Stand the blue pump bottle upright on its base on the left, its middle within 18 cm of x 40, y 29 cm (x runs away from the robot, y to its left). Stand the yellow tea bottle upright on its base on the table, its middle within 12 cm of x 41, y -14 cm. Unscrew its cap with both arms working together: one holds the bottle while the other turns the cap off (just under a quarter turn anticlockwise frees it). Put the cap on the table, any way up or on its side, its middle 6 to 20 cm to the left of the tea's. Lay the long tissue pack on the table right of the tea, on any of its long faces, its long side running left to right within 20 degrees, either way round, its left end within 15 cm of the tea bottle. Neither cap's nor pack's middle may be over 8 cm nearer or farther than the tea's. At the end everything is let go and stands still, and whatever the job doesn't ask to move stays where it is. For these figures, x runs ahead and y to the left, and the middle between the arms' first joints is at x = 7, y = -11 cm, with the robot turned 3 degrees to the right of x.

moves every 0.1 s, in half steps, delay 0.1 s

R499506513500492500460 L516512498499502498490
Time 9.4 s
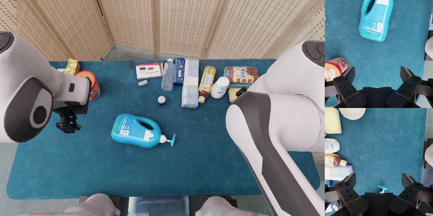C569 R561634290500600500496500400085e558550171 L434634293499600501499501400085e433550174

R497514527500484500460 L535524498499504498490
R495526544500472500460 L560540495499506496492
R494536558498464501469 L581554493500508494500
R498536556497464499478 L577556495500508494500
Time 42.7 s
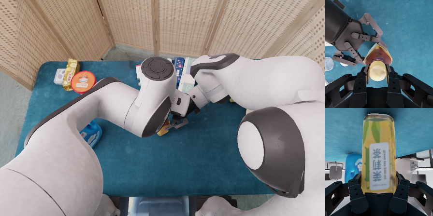C569 R500680301421539453551500414055e556559259 L499658300501600502470502405028e445543206

R497498497 L501450497497490503490
R497498497 L502464499496490501490
R497498497 L505476502496492501490
R497498497 L506488504496492501490
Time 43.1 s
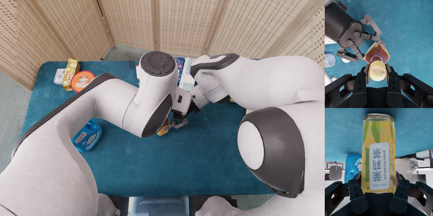C569 R500680301421539453551500414055e556559259 L498652299500600502471502404028e445543201

R497498497 L508494505496492500490
L508496505494492500490
L508496505494492500490
L508498505496494500490
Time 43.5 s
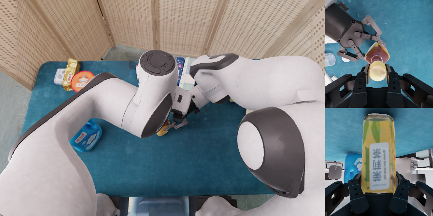C569 R499679300421538452552500414055e556559259 L498651299500600502472502404028e444543201

L507500508
L505504507
L502506506
L501504504
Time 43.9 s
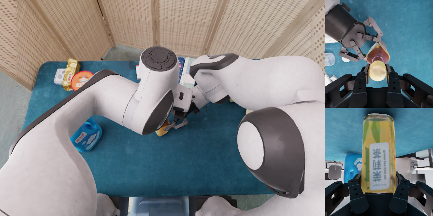C569 R499679300421538452552500414055e556559259 L499650300500600500474500403028e445543202

hold
hold
hold
L497498499
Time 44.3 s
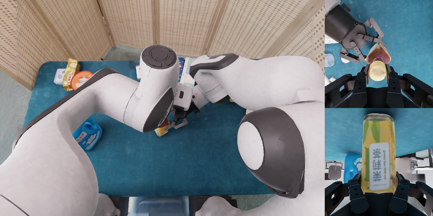C569 R499679300421538452552500415055e556559259 L500651300501600499474499403028e445543204

L497498499
L497498499
L497498499
L497498499
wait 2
R500500500500500500530 L475502496501506502490
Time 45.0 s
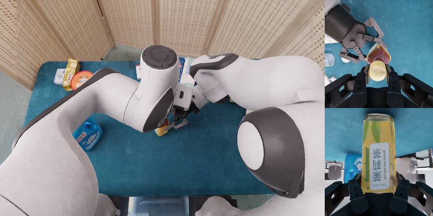C569 R499679300421538452552500415055e556559259 L499651300500600500474500403028e445543204

R500500500500500500530 L452506497501512502490
R500500500500500500530 L426520496500520500490
R503506501499500498523 L407532496500526500490
R504512500499502498514 L404538495502528499490
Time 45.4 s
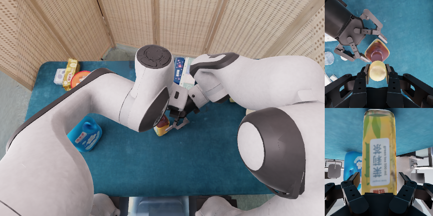C569 R499678300421537451552501415076e556559258 L494652300499600499469499405028e444543203

R515508505499502498505 L412552494504530499490
R526502514 L420564498506532498490
R537496518 L425574498506534498490
R530494517 L444558499506526498490
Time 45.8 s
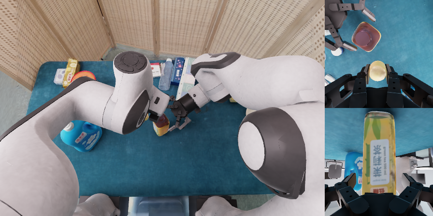C569 R500678301421538452552501415085e556559258 L482658300499600498457498410028e442543201

R535488525503498497500 L455568500505526496490
R539484530506494493500 L463578503503528497490
R544478537507492491500 L462594506503530497490
R535480532506494493500 L470582505501524497490
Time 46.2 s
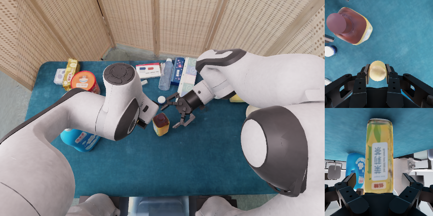C569 R506676304422540452553502415085e557559258 L475666299498600500447499415028e442542203

R530480534509494490500 L474590505501524497490
R528482534513490489500 L479594508501526497490
R529482538516488486500 L480604510502528495490
R523486532512490487500 L484590508500524496490
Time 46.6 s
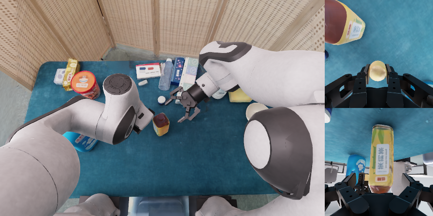C569 R510673309426546451557505418085e558558257 L471677299498600500438499422028e442542212

R520488537515490484500 L485596506500522496490
R521490539519488482500 L488598507500522496490
R520494544522486479500 L490604508500522496490
R523492557529482474500 L491610505500520496490
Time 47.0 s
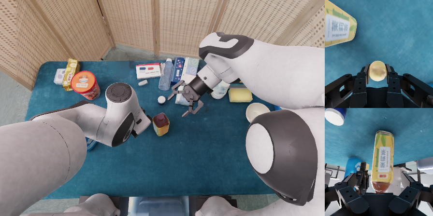C569 R514670314432554450563508423085e558557255 L469689299497600500430498429028e441543224

R527492567534478470500 L496614506500516494490
R530492574538476469500 L500596504500510494490
R531492578539476468500 L506578504500504494490
R532498580542474469500 L509550507
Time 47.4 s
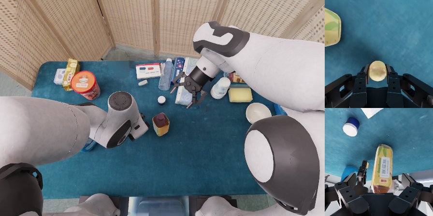C569 R518668323446570453573511432085e556556254 L467702298497600500423498436028e440547239

R534504579542474469500 L512528510
R534514579541474472500 L513514512
R533520577541472472500 L511508511
R532532574541472472500 L508508510
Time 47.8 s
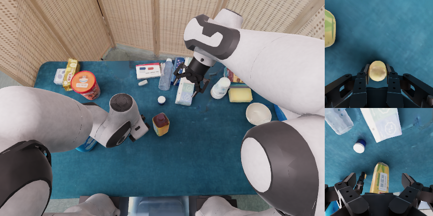C569 R523667334464586464583511445085e554555252 L467706298498600499423498436028e440549245

R530542570541470472500 L507510506
R526556563541470472500 L506510504
R521568552539472473500 L505510502
R514562533527478481500 L503506501
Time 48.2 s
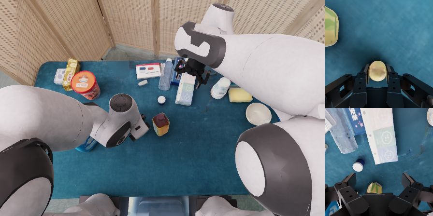C569 R528671345482596479591508459085e552555252 L468707299499600500423500436028e440550245

R510562520522482485500
R509558514521484488500
R509554514521484488500
R507550508517486489500
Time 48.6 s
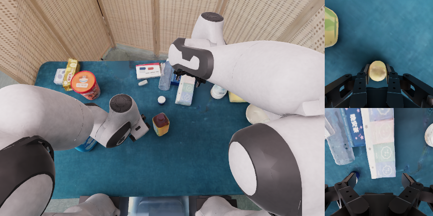C569 R530678348492599489595504468085e550556253 L468707299499600500423500436028e440550246

R502538506514490491500
R501534504511492494500
R501532504511494494500
R501532504511494494500
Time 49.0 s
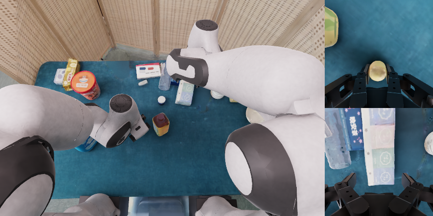C569 R530682349496600494596502473085e549556254 L468707299499600500423500436028e440550246

R501534504511494494500
R501536502511494494500
R499530503509496495500
R498526501507498495500
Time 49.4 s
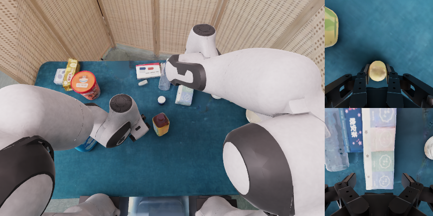C569 R531684350499600498597500477085e548557254 L468707299499600500423500436028e440550246

R498520501
R498516501
R498514501
R498514501
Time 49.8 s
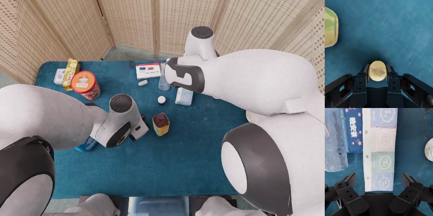C569 R531685350500600499598500478085e548557254 L468707299499600500423500436028e440550246

R499514498
R499512498
R500506500
hold
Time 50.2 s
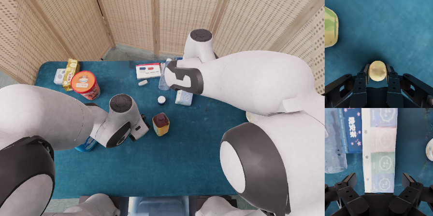C569 R531687350501600500597499477085e547557255 L468707299499600500423500436028e440550246

hold
hold
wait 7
R498516501 L501500502500500500523
R500536500 L501500502500500500523
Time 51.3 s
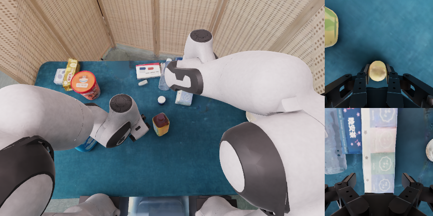C569 R531687350501600501597499477085e547557255 L468707299499600500423500436028e440550246

R499560498 L501500502500500500523
R499584498498502501500 L501500502500500500516
R499590498 L501482502500500500507
R499590498 L500462500
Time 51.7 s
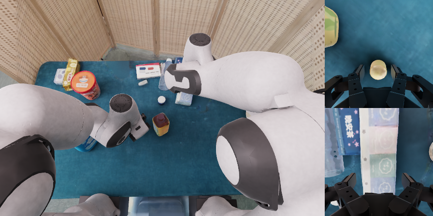C569 R531693350501600501597499477085e547559257 L468707299500600500423500436051e440550246

R496572501 L499432498
R495554504 L494408496
R494534507 L486412492
R492520507 L483410489
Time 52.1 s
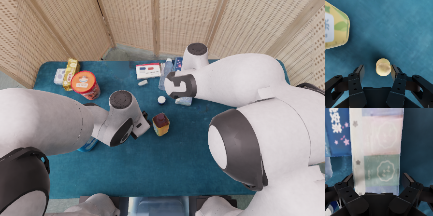C569 R532703349502600500597498477085e545564262 L471702301502600501425502434051e440548241

R492512507 L480420482
R492508507 L481430477
R494510507 L480440475
R493510505 L481452473
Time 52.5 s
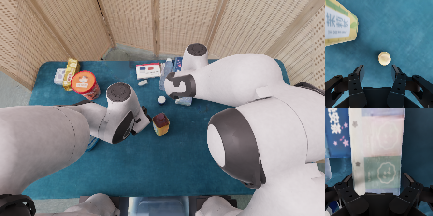C569 R531703349502600500597498477085e545564263 L470692303501600502424502435051e441544230

R495510504 L485460471
R497510503 L487466471
R499506503 L490468472
L491468471
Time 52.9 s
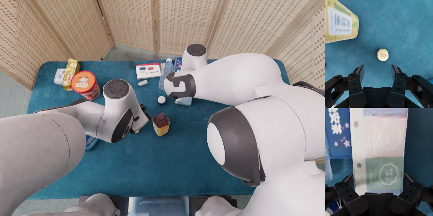C569 R531705350501600500597499476085e545565264 L469687303500600502424501435051e441543225

L491468471
L492468473
L492474473
L490480474
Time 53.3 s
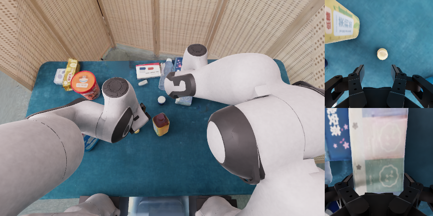C569 R531705350501600500597499475085e546565264 L469684303500600502424501435051e441543221

L492486473
L492490473496504500500
L492490473496504500500
L492490473496504500500
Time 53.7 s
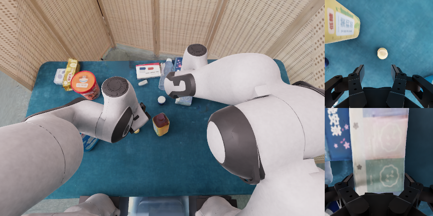C569 R531705350501600500597500475085e546565264 L469683302500600502424501435051e441543220

L492490478
L494492483
L497494491
L499498496
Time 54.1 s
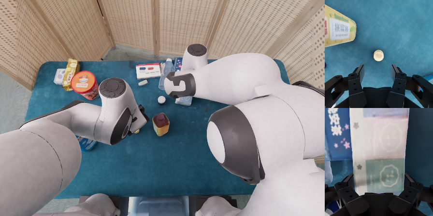C569 R531705350500600500597500476085e546565264 L468682300500600500423500436051e441542217

hold
L501504504
L501504504
L501504504
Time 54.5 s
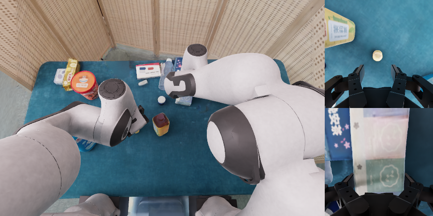C569 R531705350500600500597500476085e546565264 L468682299500600501423500436051e441542215

L501504504
L501504504
L501504504
L501504504
L501504504
L501504504
L502502506
L502500506
L502500506
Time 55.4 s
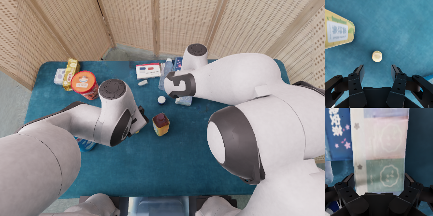C569 R531705350500600500597500476085e546565264 L468682299500600500423500436051e441542216

L501500504
L499500503
hold
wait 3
R498500501500500500460
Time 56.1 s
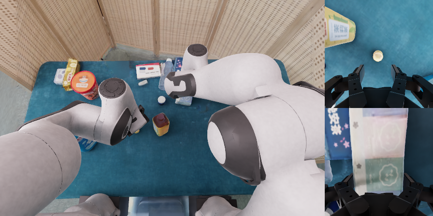C569 R531705350500600500597500476085e546565264 L468682299500600500423500436051e441542216

R498500501500500500460
R498500501500500500460
R500502500500500500460
R500504500500500500460
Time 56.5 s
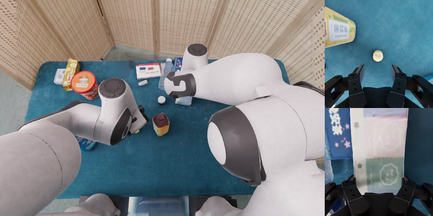C569 R531704350500600500597500476069e546565264 L468682299500600500423500436051e441542216

R500504500500500500460
R500504500500500500460
R500504500
R500504500
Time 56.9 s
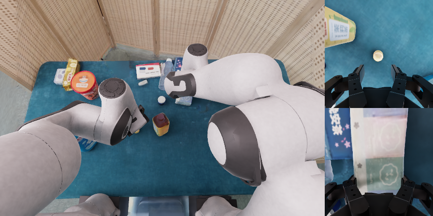C569 R531704350500600500597500476067e546565263 L468682299500600500423500436051e441542216

R500504500
R500504500
R500480500
R500456500
R499414496500504500490
R496372495500510500490
R494338485502524499490
R492322473502536499490
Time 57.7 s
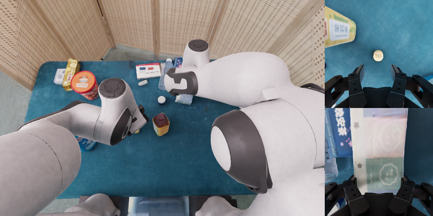C569 R530697350500600499597500474067e546562260 L468682299500600500423500436051e441542216

R494362472502530499490
R501376451502536499490
R505388434502544499490
R514396412501554497490
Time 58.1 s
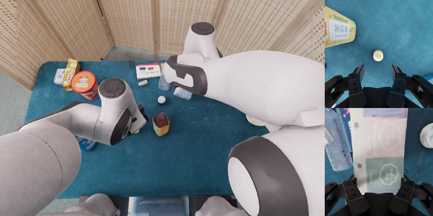C569 R529677346499600500591500459066e549553247 L468682299500600500423500436051e441542216

R519394397501558497490
R525408390503554497490
R529422389503552497490
R531440405505542496490
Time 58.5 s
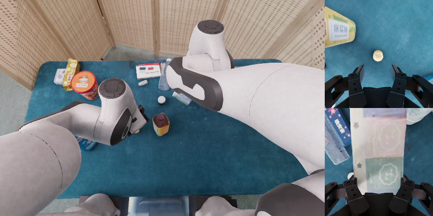C569 R530666334498600498577500437066e552546233 L468682299500600500423500436051e441542216

R533460406504542494490
R535474406504544494490
R534482419504540494490
R535498421504540494490
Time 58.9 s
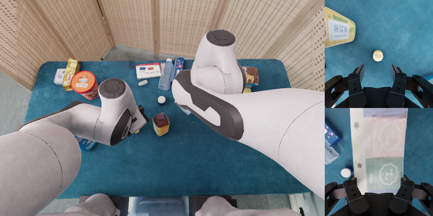C569 R533662320498600497563499422066e556543220 L468682299500600500423500436051e441542216

R538512424506542493490
R535514440508538493490
R534532449508540493490
R531546457510542492490
